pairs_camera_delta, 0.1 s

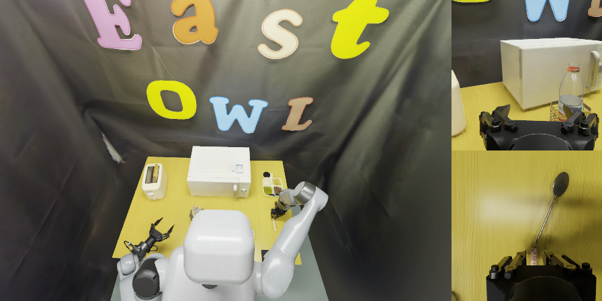R 342 483 1368, -12 68 73, 99 5 12, 27. L -355 438 1173, 47 -52 71, 87 38 -31, 89. Camera 1382, 0 -62 -78

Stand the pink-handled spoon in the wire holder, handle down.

R: position x=-1 y=+1 z=+1 rotation rx=+0.1 ry=+0.0 rz=+0.0 grip=-8 | L: position x=+24 y=+3 z=+8 rotation rx=+3.1 ry=+1.9 rz=-0.8
